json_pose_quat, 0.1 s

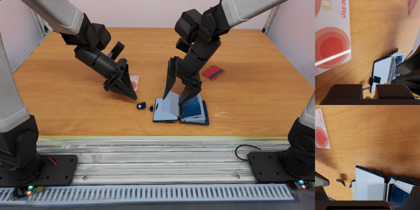R 197 -32 46, 0 44 -90, -10 -89 -44, 47. L 215 84 41, -13 -76 -64, 1 -64 77, 0. Camera -196 31 425, 70 -3 -71, -3 -100 2
{"right": {"position": [0.197, -0.032, 0.046], "rotation": [0.226, -0.973, 0.050, 0.012], "gripper": 0.047}, "left": {"position": [0.215, 0.084, 0.041], "rotation": [0.421, 0.904, -0.021, -0.062], "gripper": 0.000}}

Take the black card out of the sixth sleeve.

{"right": {"position": [0.201, -0.040, 0.034], "rotation": [0.136, -0.989, 0.057, -0.001], "gripper": 0.042}, "left": {"position": [0.228, 0.079, 0.066], "rotation": [0.449, 0.892, -0.037, -0.029]}}
